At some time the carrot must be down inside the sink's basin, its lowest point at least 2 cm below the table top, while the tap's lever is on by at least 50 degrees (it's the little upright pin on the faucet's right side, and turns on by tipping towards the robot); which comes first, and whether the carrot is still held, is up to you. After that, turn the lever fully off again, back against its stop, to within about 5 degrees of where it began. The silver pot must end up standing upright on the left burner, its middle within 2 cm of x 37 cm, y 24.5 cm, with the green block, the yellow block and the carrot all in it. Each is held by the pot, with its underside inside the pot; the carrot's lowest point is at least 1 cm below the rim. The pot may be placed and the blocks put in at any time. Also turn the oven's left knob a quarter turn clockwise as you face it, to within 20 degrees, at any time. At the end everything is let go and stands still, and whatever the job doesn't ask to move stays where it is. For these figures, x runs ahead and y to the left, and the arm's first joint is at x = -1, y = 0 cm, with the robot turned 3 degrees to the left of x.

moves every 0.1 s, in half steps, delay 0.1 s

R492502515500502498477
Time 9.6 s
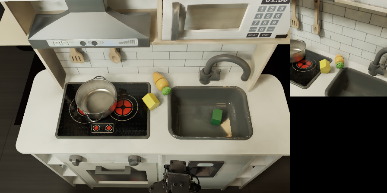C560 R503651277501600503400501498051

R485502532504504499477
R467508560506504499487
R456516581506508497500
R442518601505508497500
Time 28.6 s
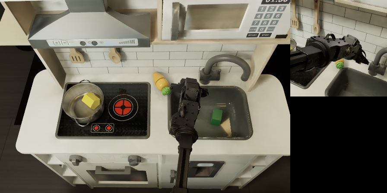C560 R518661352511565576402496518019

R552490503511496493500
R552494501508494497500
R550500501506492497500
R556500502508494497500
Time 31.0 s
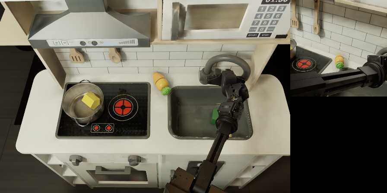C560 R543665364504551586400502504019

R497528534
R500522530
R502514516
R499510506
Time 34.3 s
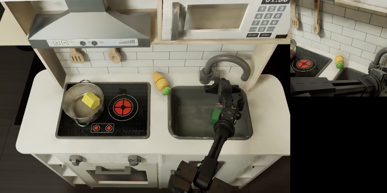C560 R543677363504551586400502504008

R502500500500500502516
R502496502500498498510
R498490502
R495490503
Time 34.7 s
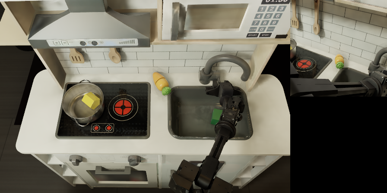C560 R544679362505553585400501505024

R495494503
R496494501
R494486485501496496500
R492476469503496496500
R494470457493482491527
R505468448486472486527
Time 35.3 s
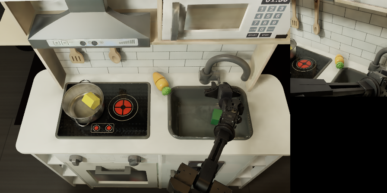C560 R542678359501554584400502500030

R514486460477460479515
R514504474469452476500
R512512484467448473500
R512522486465446473500
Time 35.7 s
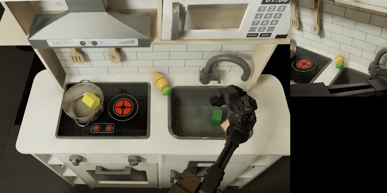C560 R543675350485569571407514467050

R506520489466444471500
R495520493465442473500
R497520494465442473500
R501522492463444473500
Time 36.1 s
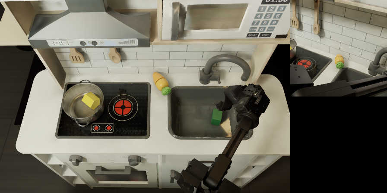C560 R547677346478587544430517431050

R501520492463444473500
R501522492465442475500
R503518494471452478500
R501516496476464483500
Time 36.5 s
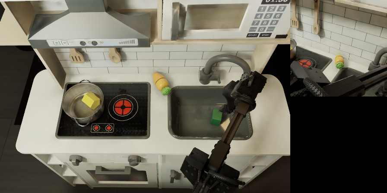C560 R550679343484598513465507407050

R498512500487480492500
R498508502494492497500
R498504500
hold
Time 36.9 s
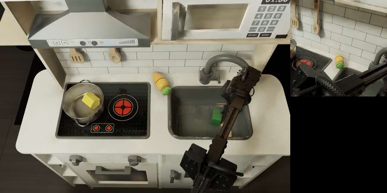C560 R550680343488599504476501403050

hold
R501506490503500508500
R503510478507506519500
R498518473509506525500
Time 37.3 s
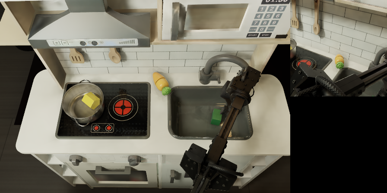C560 R550681342486599503478500402050

R489520474512504528500
R479530491510502518500
R469536508505500509500
R470528510503498506500
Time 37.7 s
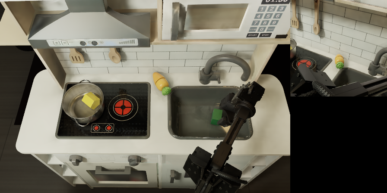C560 R549689337474597505477499403050

R477524509505500505500
R481512509505500505500
R487502506503502506500
R489498507503502506470
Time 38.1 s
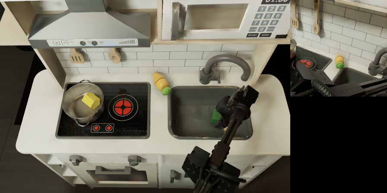C560 R547693337475597505478500402050

R491498507503502506470
R491498507503502506482
R491500507505502505484
R494500503504500503484
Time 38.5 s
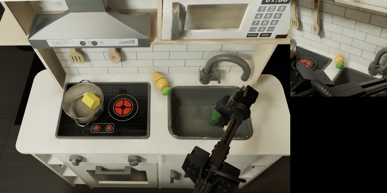C560 R546693338473596506477500403037

R496500501502500502484
R500474500500500500490
R502450498498500498490
R499424492
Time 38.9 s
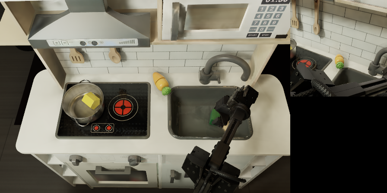C560 R545691338472596506478499402037

R498402486
R498410488505502495490
R499432490505502495490
R503462492
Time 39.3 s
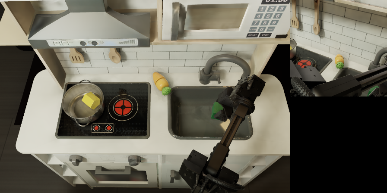C560 R544677336471596506478499402037

R505482497
R505488497
R502490498
R502492498
R505490497
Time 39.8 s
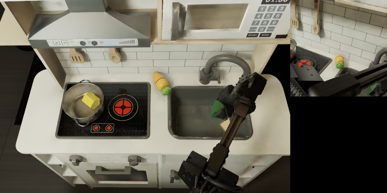C560 R544675336472596506478500402037

R503492496
R502494498
hold
hold
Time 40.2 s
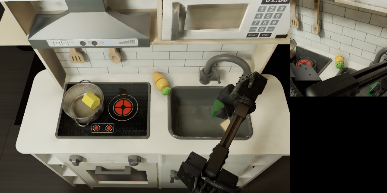C560 R544673336472596507478501402037

hold
R484500502502498500490
R465500503506496503490
R433488505508490499490
R406480507512486498490
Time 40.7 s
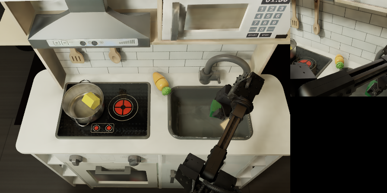C560 R541673335473596508479502402037

R378466507517482496490
R364462505519480495490
R356460506521476495490
R356462504519476493490
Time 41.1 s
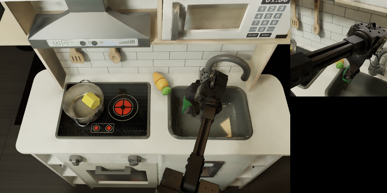C560 R519667337476596515491513401037

R360464505519478495490
R358464506521476497490
R358478506514474498490
R358492506508474497490
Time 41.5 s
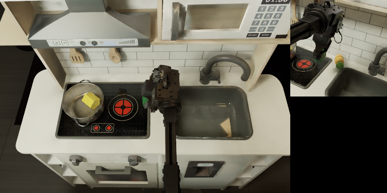C560 R492661339474594523504525403037

R358496506508476497490
R358502506506476499490
R358508504504474499490
R362508503504476499490
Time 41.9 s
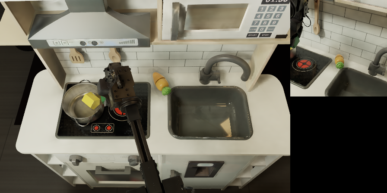C560 R465657340469592525518531407037

R389520503501480496490
R410528506497484494490
R445554506483490490490
R466576509473494488490
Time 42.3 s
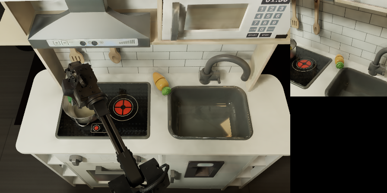C560 R444657341465591521529532410037

R492580515471500488490
R508568517475504490490
R511558512477504491490
R503552506477502493490
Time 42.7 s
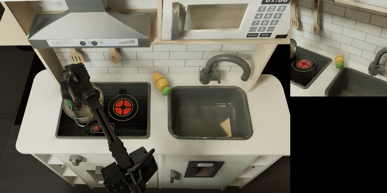C560 R442668342473596506532515407037

R501548506478502495490
R499546504480502495490
R500532502486502498490
R498518502492500501490
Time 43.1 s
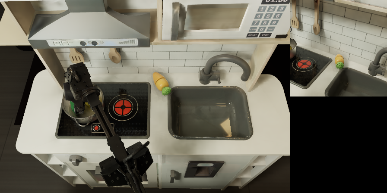C560 R443674343479598496532503405037

R498508502
R500510502
R500510500
R500510500
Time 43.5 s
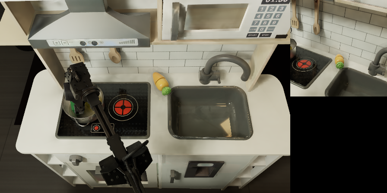C560 R443675343479598495532502405037

R500508502
R500506500
hold
hold
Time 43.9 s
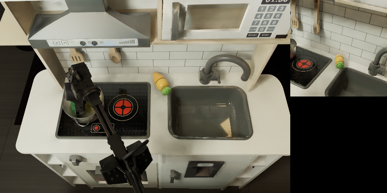C560 R443676343478597493531501405037

hold
R500500500500500500514
R500502500500500500510
R500500500500500500506
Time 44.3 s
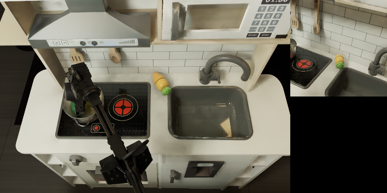C560 R443675343478597493531500405043

hold
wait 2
R502478498502500500500
R503456496
R499440492522498505500
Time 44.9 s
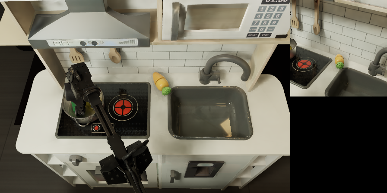C560 R443674342478597492532500405046

R493432491539494511500
R524430499541514510500
R559432514539536509500
R588452522530552504500
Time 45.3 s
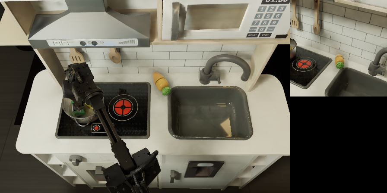C560 R444665342469594512524520405046

R607468527518564502500
R617482530510570501505
R615492532506568501505
R615502530504566501500
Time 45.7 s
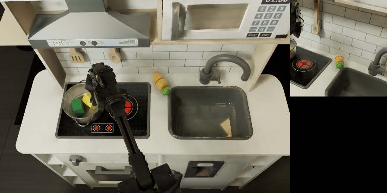C560 R460662346475591532479527406049

R615510530502568500500
R617520530498568500500
R617528530496566499500
R609520529498562498500
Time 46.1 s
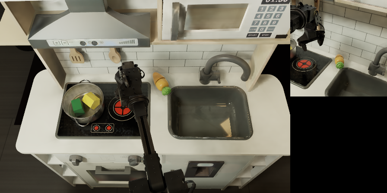C560 R479665351488592538436522427050

R601514528500556498500
R574512522499540496500
R554510518499526496500
R529504510501512494500
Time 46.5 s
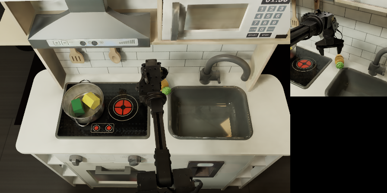C560 R493668356499592538414519453050

R516500504501504492500
R510498503501500492500
R510500503501500492500
R510498503501500492500
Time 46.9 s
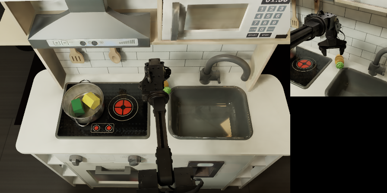C560 R495668356500592538412518456050

R510498503501500492500
R506500503
hold
hold
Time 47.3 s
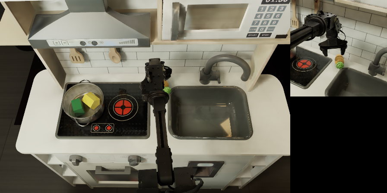C560 R496668357503592538412521456050

hold
hold
hold
R505504507500498502500
R514512512
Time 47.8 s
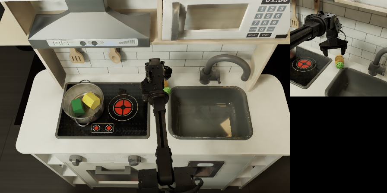C560 R496668357503592539413521456050

R522526515496498501500
R522536517490498503500
R512542516487500504500
R502544514487500504500
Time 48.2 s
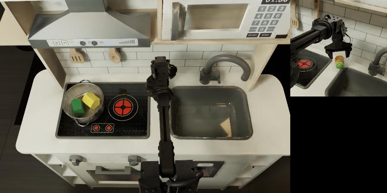C560 R501673360505593536413522456050

R495540509489500505500
R493534507491500505500
R495520503495500505500
R496506499
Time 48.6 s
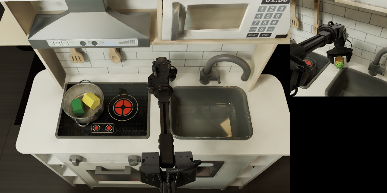C560 R501679363505595531413520455050

R494500499499500506494
R494500499499500506494
R494498497499500506488
R494498497499500504488
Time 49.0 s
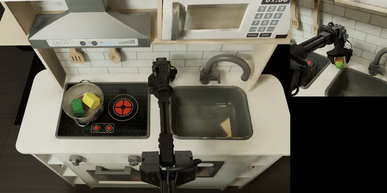C560 R501680363505595530413519455043

R496500499499500504488
R496500497499500504488
R498500500500500502494
R498500500500498500494
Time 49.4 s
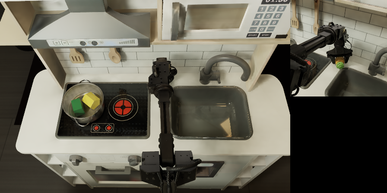C560 R501680363504595530413518455037

R500480498502500500494
R500462498504500501504
R499444494516502500500
R500434488528504502500
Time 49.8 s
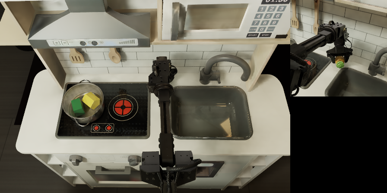C560 R501677362504595530413518455037

R502436486530502500500
R502452486525500497500
R501474490514500498500
R503482496506500497500
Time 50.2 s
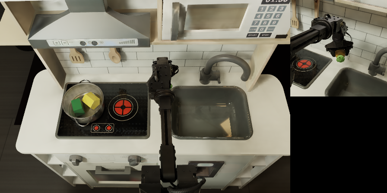C560 R501669360504590544413524458037

R502490500
R504492501
R504494501
R502494500
R502494500
R500494500
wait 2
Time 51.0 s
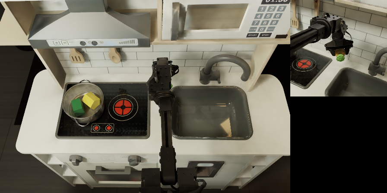C560 R501668360504589545413525458037

hold
hold
R509500491497490492500
R519504482492480483500
R532506472490466472500
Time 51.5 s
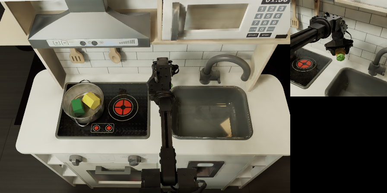C560 R501667359504589546415527454037

R549506464487456464500
R556504461487456460500
R556500461488456458500
R554500461490454458500
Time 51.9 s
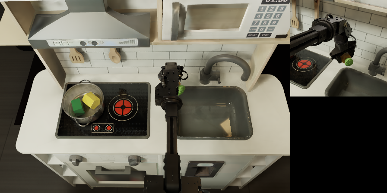C560 R511668353512590543445542428037

R554500463491452460500
R556504463489454460500
R558508464490456458500
R557528466491458460500
